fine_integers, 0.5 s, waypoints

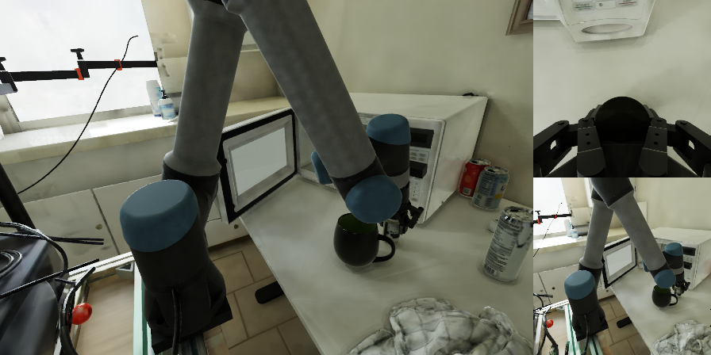R 520 -27 61, 30 8 -95, 26 -96 0, 41. Camera 28 -392 469, 35 84 -42, 90 -42 -9
51987,-2702,6060,-30358,-4085,-4767,4109

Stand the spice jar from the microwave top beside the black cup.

51987,-2702,5660,-30354,-4064,-4736,119
